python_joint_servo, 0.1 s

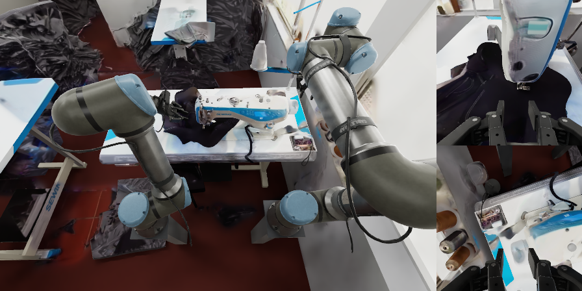R joints -83 -80 -99 -91 88 204, 432 -390 332, 0 0 -100, 30 95 0, 39. L joints -66 -110 -116 -68 42 119, 536 172 88, 5 -81 -59, -100 -7 2, 40. Camera -172 -19 928, 52 1 -85, -1 -100 -2
right.servo_j([-1.457, -1.392, -1.723, -1.581, 1.542, 3.563])
right.gripper.move(0.039)
left.servo_j([-1.153, -1.919, -2.018, -1.186, 0.726, 2.082])
left.gripper.move(0.040)

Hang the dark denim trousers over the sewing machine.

right.gripper.move(0.040)
left.servo_j([-1.177, -1.962, -1.941, -1.188, 0.798, 1.949])
